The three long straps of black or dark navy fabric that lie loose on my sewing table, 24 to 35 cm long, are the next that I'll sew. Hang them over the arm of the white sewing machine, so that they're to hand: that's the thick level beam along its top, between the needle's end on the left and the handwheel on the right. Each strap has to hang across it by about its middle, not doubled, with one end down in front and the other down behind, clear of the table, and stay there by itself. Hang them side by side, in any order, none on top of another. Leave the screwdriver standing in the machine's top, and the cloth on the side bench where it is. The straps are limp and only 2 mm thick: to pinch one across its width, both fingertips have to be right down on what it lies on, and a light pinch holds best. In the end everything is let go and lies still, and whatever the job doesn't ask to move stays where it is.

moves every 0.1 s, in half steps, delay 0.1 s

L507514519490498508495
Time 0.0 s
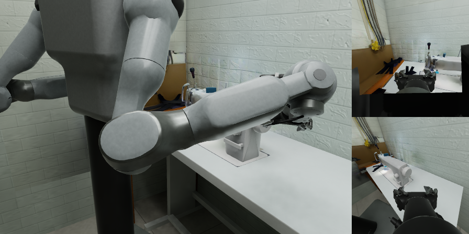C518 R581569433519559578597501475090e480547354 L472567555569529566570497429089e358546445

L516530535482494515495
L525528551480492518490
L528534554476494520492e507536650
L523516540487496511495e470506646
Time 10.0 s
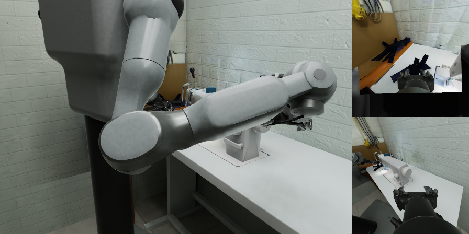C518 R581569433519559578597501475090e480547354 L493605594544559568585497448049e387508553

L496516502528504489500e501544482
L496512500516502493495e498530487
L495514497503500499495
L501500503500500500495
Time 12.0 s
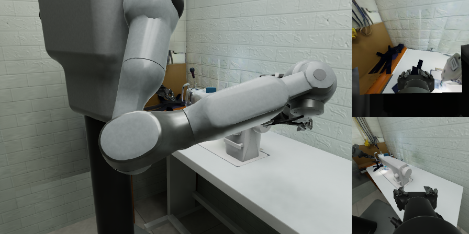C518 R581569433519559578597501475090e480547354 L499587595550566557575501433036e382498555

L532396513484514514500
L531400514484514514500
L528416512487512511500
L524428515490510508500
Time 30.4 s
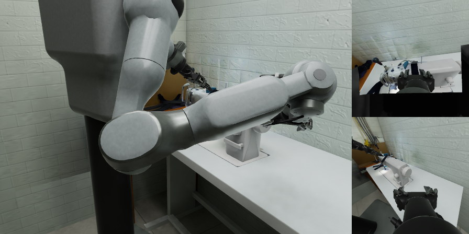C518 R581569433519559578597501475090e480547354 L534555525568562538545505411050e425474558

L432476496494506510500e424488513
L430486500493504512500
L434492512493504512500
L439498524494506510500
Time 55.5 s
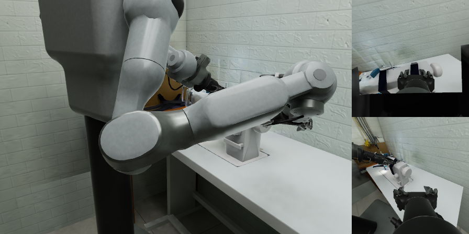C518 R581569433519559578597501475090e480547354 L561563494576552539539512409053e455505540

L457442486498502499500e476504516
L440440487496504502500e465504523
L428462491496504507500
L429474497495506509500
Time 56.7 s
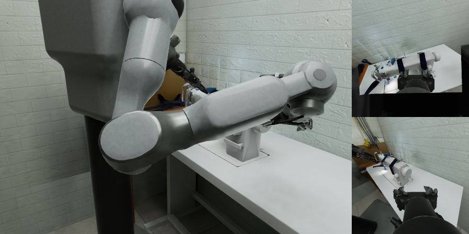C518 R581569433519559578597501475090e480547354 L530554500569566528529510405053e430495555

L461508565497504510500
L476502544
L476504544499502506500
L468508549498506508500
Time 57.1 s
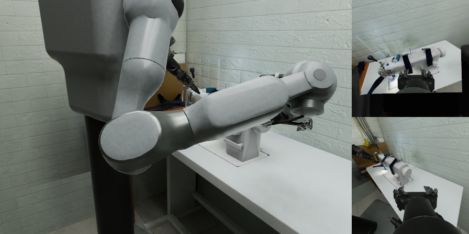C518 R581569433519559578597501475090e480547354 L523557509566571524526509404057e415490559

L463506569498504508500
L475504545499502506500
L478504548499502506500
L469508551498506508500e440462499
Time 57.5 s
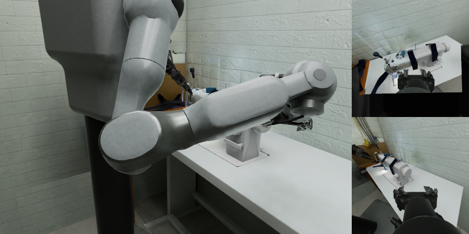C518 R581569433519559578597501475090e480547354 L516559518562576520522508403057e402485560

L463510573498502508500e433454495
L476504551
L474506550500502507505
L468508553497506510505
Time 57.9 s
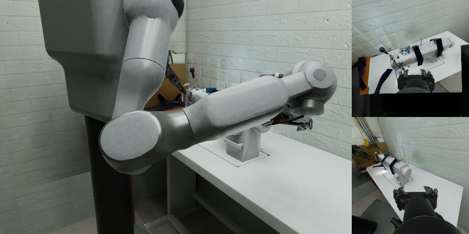C518 R581569433519559578597501475090e480547354 L510561527558580516518506402058e391479559

L463508573497502510500e452460490
L475504553e478454494
L475506553501502505500
L469512556499506509500
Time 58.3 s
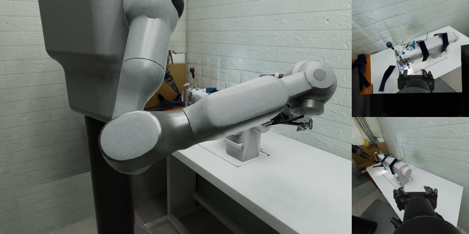C518 R581569433519559578597501475090e480547354 L503564537554584511515504401062e384473557

L461514572498502511500
L476506551499500506500e490466494
L479512550499502506500e500462496
L475518557498506511500
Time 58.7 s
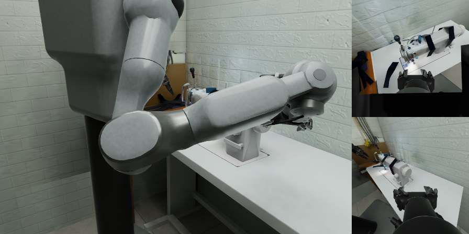C518 R581569433519559578597501475090e480547354 L497567546549587507511502401062e380469556

L467524574497502512500
L481514554499500506500
L484518553500500500500e504476498
L483528555499504497500e504474498
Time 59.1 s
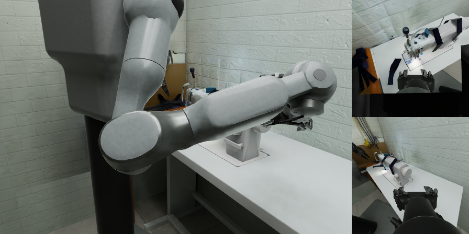C518 R581569433519559578597501475090e480547354 L492571556544590504509500400062e380466555

L475536572502504497500
L482524550
L485528545500502496500e506494501
L492538549501504491500e512498503
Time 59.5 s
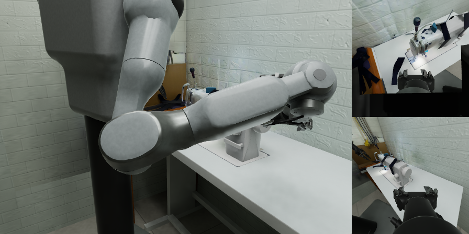C518 R581569433519559578597501475090e480547354 L489577566547588502506499400062e380464555

L483546567502504492500
L486532546
L490536543501500494500
L498542546502504489500
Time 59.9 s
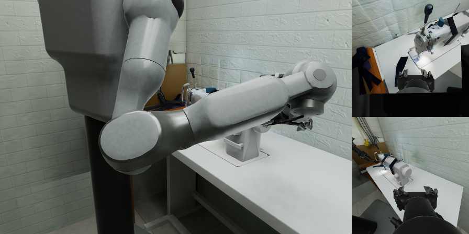C518 R581569433519559578597501475090e480547354 L487584575552585501503500400062e382466556

L489556557501504491500
L491536541
L493536542500502496500
L500542547501504491500
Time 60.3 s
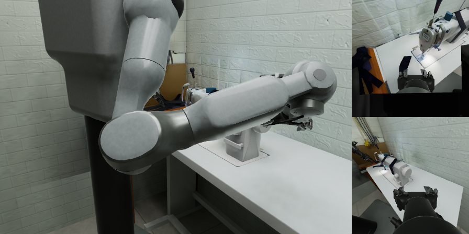C518 R581569433519559578597501475090e480547354 L487592583557582499500499400062e384471557

L490556559502502492500
L491538541e508540502
L493534538500502496500e508540502
L499532539501504491500
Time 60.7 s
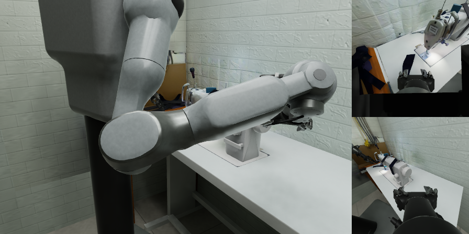C518 R581569433519559578597501475090e480547354 L486601592562579498497500400062e388479558

L490538543501502494500
L494528534
L498520527502500497500
L499516521
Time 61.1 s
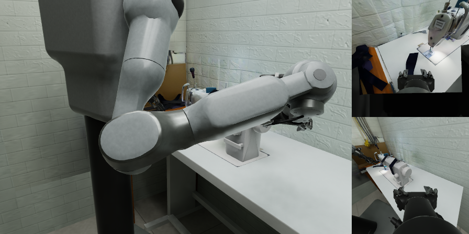C518 R581569433519559578597501475090e480547354 L486607599566575497495500400062e392486559

L497516517499500497500
L498512515
L498512515501502498500
L499512513
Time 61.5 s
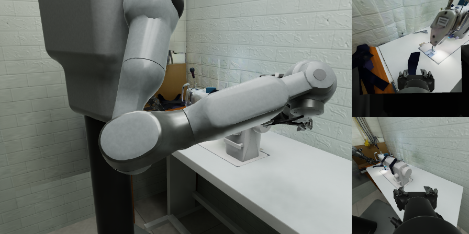C518 R581569433519559578597501475090e480547354 L485609601567574497495500400062e394489559

L499512513
L498510511499500497500
L499504506
L498504503
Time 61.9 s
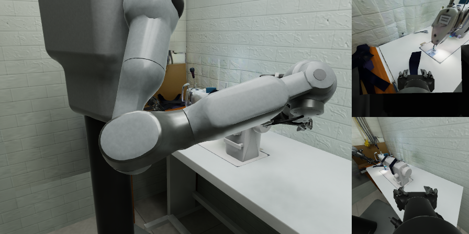C518 R581569433519559578597501475090e480547354 L485611603568573496494500400062e396491559

hold
hold
hold
hold
hold
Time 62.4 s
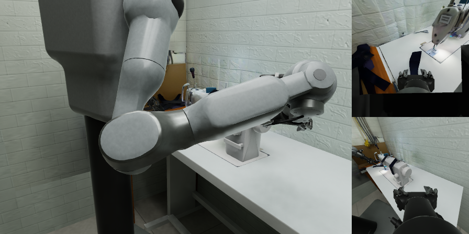C518 R581569433519559578597501475090e480547354 L485611603568573496494500400062e396492559

hold
L503506499
L505510499
L505510499
L506508501503498499500
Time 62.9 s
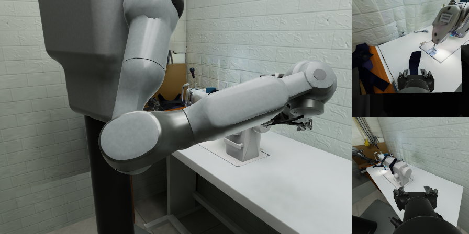C518 R581569433519559578597501475090e480547354 L486613603568573496494500400062e397493559

L508510502
L509510496
L508512498
L508510502
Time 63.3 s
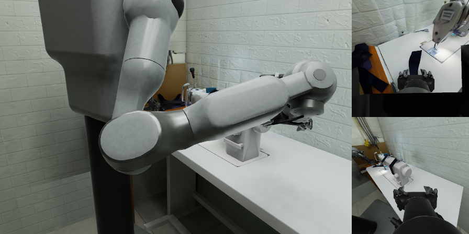C518 R581569433519559578597501475090e480547354 L487615603568573497495501400062e398494558

L506510501
L508508502502498501500
L508510502
L507510500
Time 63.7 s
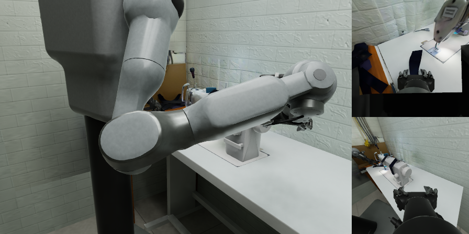C518 R581569433519559578597501475090e480547354 L488617603568574498495502400062e400496558

L503510499
L503506502
L503506502
L502506501
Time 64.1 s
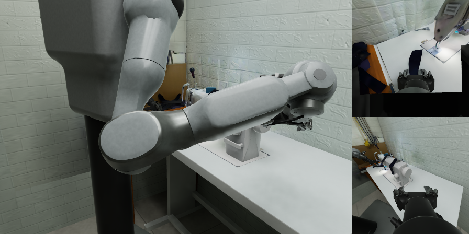C518 R581569433519559578597501475090e480547354 L489618603568574498496502400062e401497558

L500500500
L500500500
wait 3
L500502500500498500500
L500504500500498500495
L500506500500500500495
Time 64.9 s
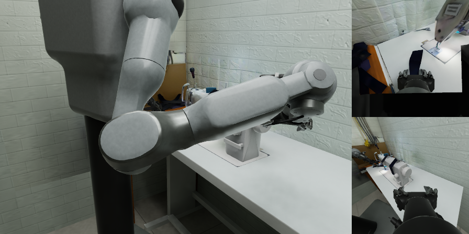C518 R581569433519559578597501475090e480547354 L490618603568573499496502400062e401497558

L498504499500500500495
L497504498500500500495
L497506498500500500495
L496506500500500500495
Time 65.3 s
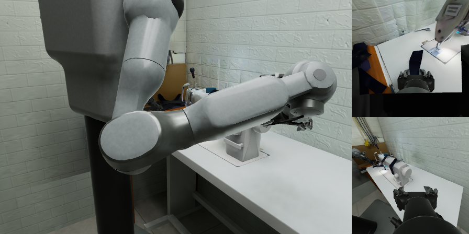C518 R581569433519559578597501475090e480547354 L490618603568573499496502400056e401497558

L496506500500498500495
L496506500499498502495
L495506497499500502495
L494506499500500500495
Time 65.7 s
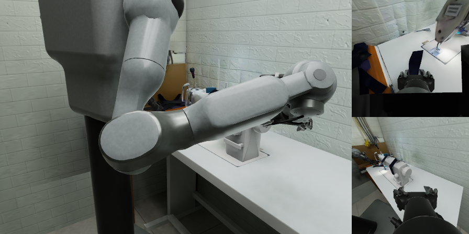C518 R581569433519559578597501475090e480547354 L491618603569573499497502400050e401498558

L494506499500500500495
L494506499499500502495
L494506499499500502508
L494506499
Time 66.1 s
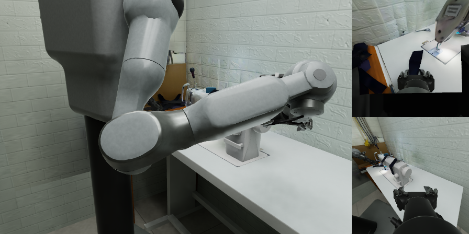C518 R581569433519559578597501475090e480547354 L491618603569573499496502400050e401498558

L498498499
L500490500501500498500
L500470500499500490500
L503448502498500480500
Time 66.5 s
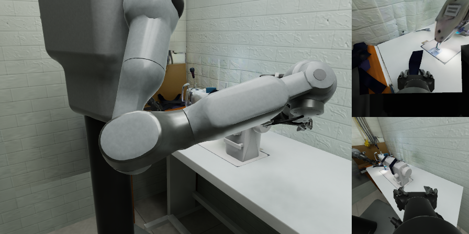C518 R581569433519559578597501475090e480547354 L490617602570572498496501400050e399497558

L506436506496500472500
L507438504496500467500
L502456504496498467500
L501472503495498466500
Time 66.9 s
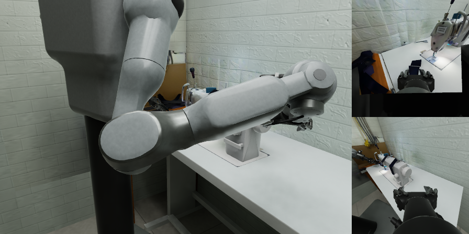C518 R581569433519559578597501475090e480547354 L491606603582557497496500400050e394498557

L501488503495500469500e493560481
L499500506498500473500e501568479
L502500508499498486514
L501500510500498496511
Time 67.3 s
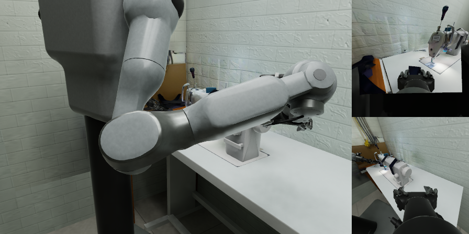C518 R581569433519559578597501475090e480547354 L490605602592540495496497400053e392508554

L504490509501498498507
L502492504
L503494502
L504492505
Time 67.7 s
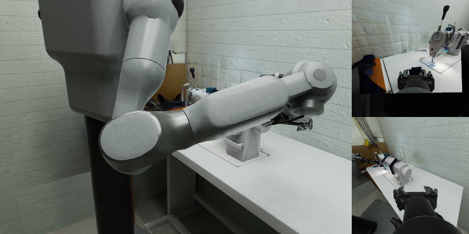C518 R581569433519559578597501475090e480547354 L490605603592540495496497400060e392510553

L500506504498502499500
L496518502
L489528503496502502500
L490518501
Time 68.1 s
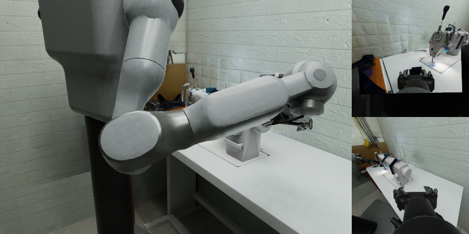C518 R581569433519559578597501475090e480547354 L490607603592539493494495400060e395512553

L494512506
L495514501497502501500
L494518499
L492518505496502502500
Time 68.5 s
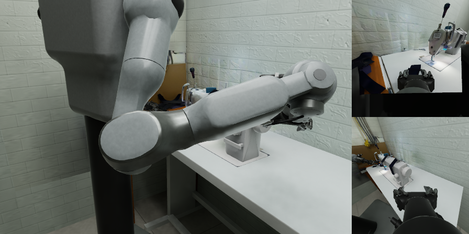C518 R581569433519559578597501475090e480547354 L489610603591539491493493400060e398516551

L492516502495502504500
L495514504495502504500e520530486
L496508502e512524488
L499504506
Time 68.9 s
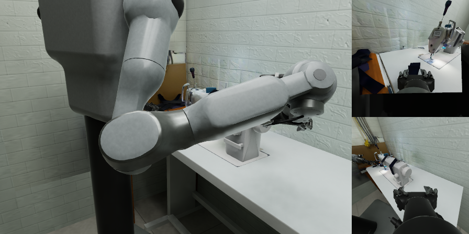C518 R581569433519559578597501475090e480547354 L488612603590541488491490401060e401520550

L496502502
hold
hold
L499502497
hold
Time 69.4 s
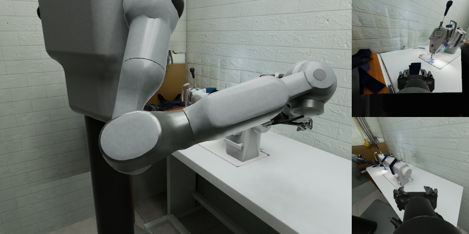C518 R581569433519559578597501475090e480547354 L488612604590541488492490401060e401520549

hold
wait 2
L491506499504498509500
L482510499505496519500
L492496493503498511495
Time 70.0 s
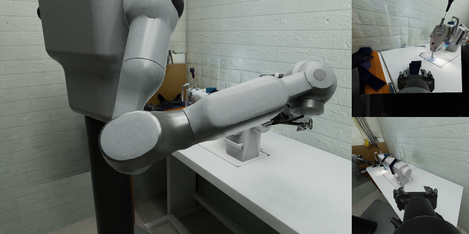C518 R581569433519559578597501475090e480547354 L485614605587548492495492400060e398518551

L508492491500502500495
L507498492498502499495
L502498501500500500495
L500498500500500500495
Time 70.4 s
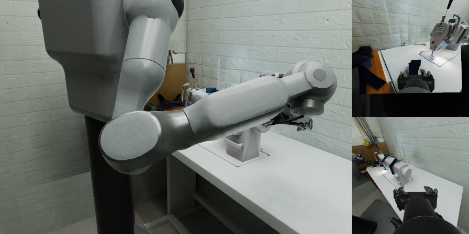C518 R581569433519559578597501475090e480547354 L486613603587549491494491401055e395514552

L502498501500500500495
L501498503500500500495
L501498503500500500495
L502498501500500500495
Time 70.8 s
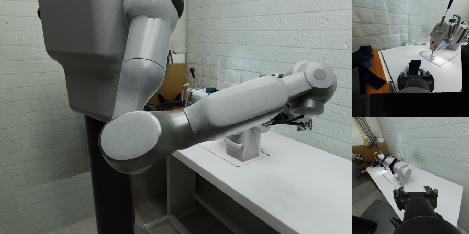C518 R581569433519559578597501475090e480547354 L485613604587549491495491401048e395514552

L503498499500500500495
L501500498500500500495
L501500498500500500508
L507480500501494505500
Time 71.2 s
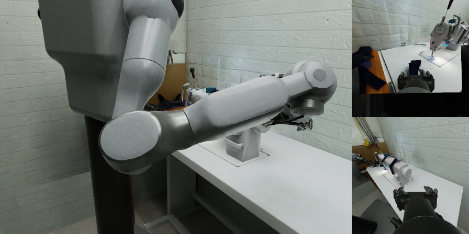C518 R581569433519559578597501475090e480547354 L486613603587548491494491401048e393511553

L516458500500490512500
L535420496498486515500
L547404489498482520500
L553390483498480520500
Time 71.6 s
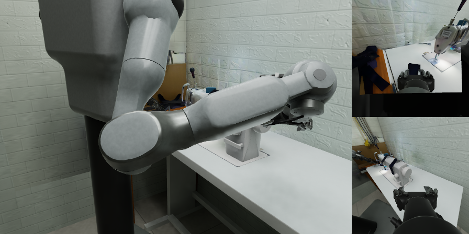C518 R581569433519559578597501475090e480547354 L489602606580560502509491401048e386499555

L556388480496480521500e458438500
L554388481498480522500e473454498
L556384489499478521500
L548400490500482516500
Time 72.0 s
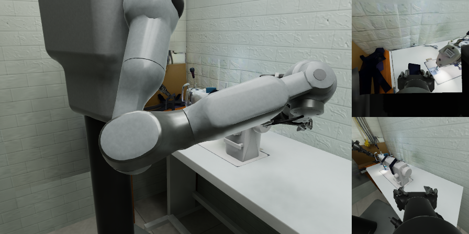C518 R581569433519559578597501475090e480547354 L498581605566574514529493404048e381486556

L541416490501486514500
L522456495500494507500
L515480495
hold
